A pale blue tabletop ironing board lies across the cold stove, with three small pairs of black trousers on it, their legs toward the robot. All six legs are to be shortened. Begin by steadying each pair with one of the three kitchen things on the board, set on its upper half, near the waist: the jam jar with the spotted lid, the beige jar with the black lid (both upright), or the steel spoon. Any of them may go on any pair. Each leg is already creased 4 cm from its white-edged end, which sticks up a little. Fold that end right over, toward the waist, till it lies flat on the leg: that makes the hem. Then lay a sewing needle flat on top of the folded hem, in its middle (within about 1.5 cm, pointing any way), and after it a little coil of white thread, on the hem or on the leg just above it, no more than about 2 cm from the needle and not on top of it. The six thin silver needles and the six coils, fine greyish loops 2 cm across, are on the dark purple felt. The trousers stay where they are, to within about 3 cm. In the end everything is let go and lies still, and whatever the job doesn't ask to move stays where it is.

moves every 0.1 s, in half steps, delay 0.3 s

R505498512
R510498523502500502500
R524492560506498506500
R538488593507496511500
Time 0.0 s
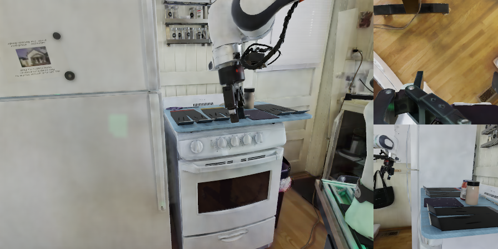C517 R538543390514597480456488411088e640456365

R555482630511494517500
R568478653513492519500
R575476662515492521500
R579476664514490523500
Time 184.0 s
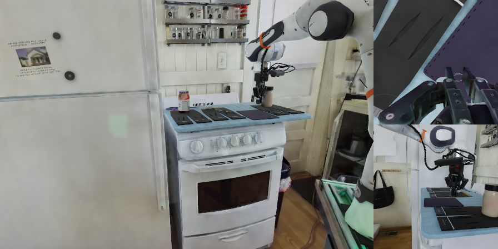C517 R602553527498600500431499428018e620469409

R500504504
hold
hold
R498496498
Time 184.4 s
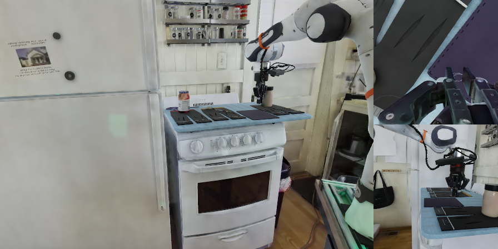C517 R603554528500600500431500428018e619470410

R500496496
R500498496
hold
hold
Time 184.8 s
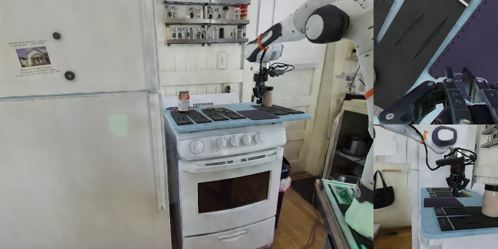C517 R603554529501600500431501428018e619471410

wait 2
R509498489500506502490
R517498481500514502490
R545496457500532502490
R567494434500548502490
R592490410500566502490
R606490393502578504490
R591512400504570504490
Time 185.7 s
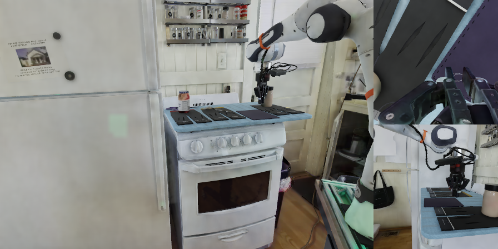C517 R608554526502600499422501438018e621469407

R570536411506558504490
R534552436506536504490
R509560461506520504490
R495554480506510502490
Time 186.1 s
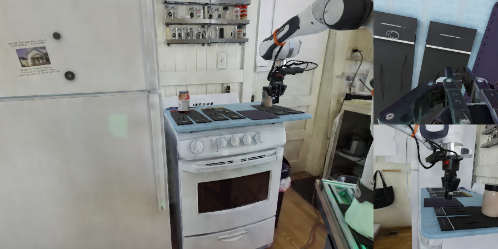C517 R625553514502600497405501470018e627463399

R493544491506504502490
R492526497
R494512500
R496504502
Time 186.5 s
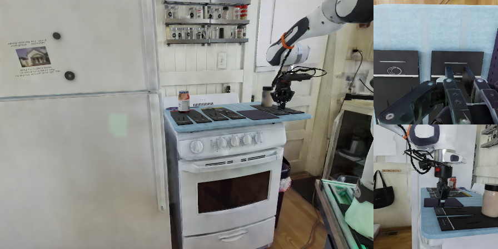C517 R627561509501600498402500478018e630461395

R496502504
R496502504
R496502504
R496502500
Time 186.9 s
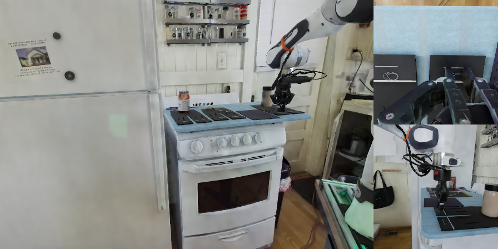C517 R627563508501600498402501478018e630461395

R496500498
R496498498
R496498498
hold
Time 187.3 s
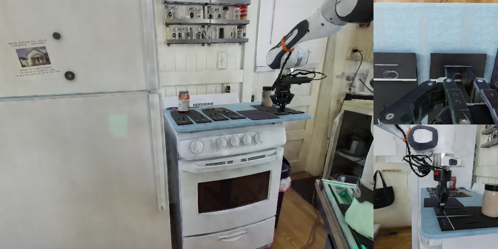C517 R627563509501600500402501478018e630461394

hold
hold
hold
hold
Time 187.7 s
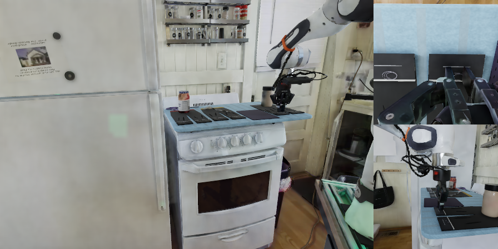C517 R626563509500600500402500478018e631461394

R500500502500500500514
R500500502500500500510
R500500502500500500510
hold
R500486502
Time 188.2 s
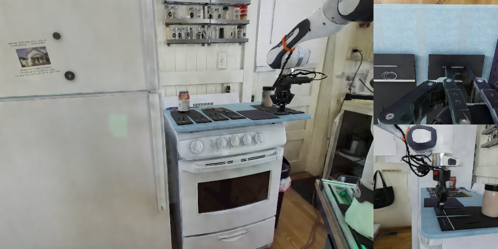C517 R626563509500600500402500478022e631461394

R500474502
R500440504
R502410504
R507386517496500498523
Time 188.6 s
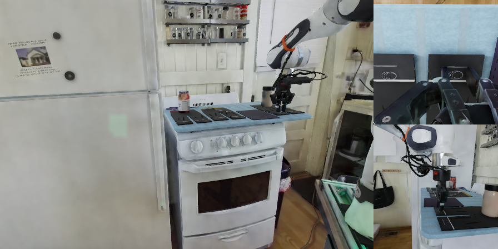C517 R626562509500600500402500478028e631460393

R514376527496500498523
R521380544496500496540
R524390556496500494538
R522418554494500494539
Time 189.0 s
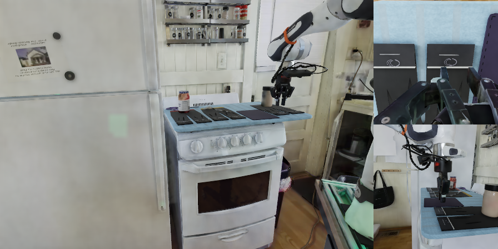C517 R625552511498600501402498478035e632460392

R519444551494498494531
R515476539492496493522
R512494527492496495513
R511502517494496496500
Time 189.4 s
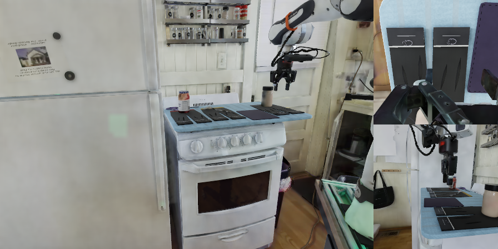C517 R627533516498600503402498480074e632461394

R511504513494496496500
R511502509494496496500
R512500507494496498500
R510500507496496498500
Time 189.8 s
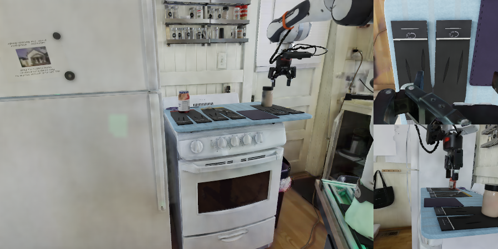C517 R627533519499600502402499480088e630462397

R506500506
R502502504
hold
hold
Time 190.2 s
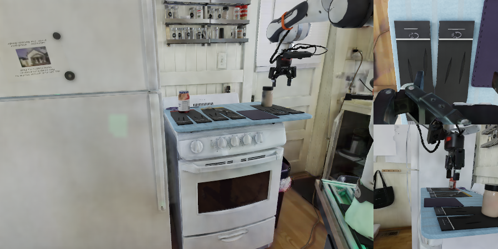C517 R629533520500600500402500479088e629463399

hold
R498498496
R498498496
R498498496
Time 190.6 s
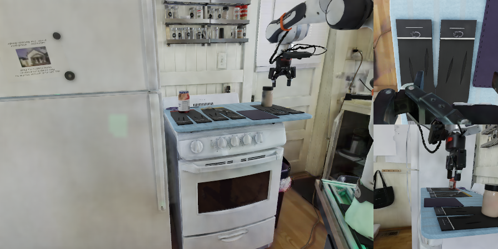C517 R629533520501600500402500478088e628463400

R498498496
R498498496
R498498496
R498498496
R498498496
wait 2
R498502496
R498504496
R498504498
R498504498
hold
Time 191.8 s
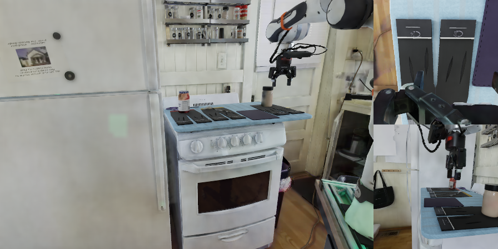C517 R629532520500600500402500478088e629463400

hold
hold
hold
hold
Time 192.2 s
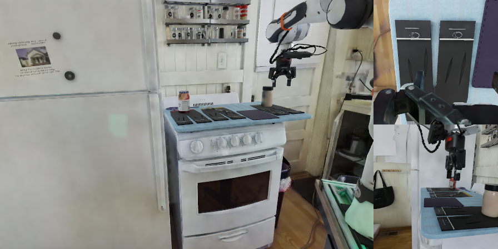C517 R629533520500600500402500478088e629463400

done
